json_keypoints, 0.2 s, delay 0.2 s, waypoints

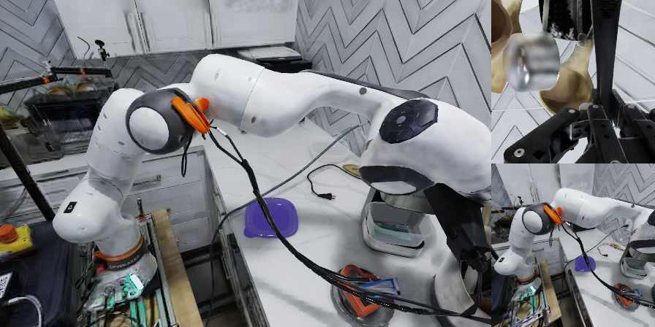R 697 -568 298, 71 -50 -49, 61 79 8, 14. Camera 139 -568 602, 35 74 -57, 90 -44 -2
{"arm": {"points": [611.6, -507.0, 357.1, 686.5, -581.0, 297.0, 707.4, -554.0, 299.6]}}

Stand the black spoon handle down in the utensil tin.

{"arm": {"points": [606.3, -497.8, 346.7, 684.8, -563.9, 283.7, 697.2, -547.9, 285.7]}}
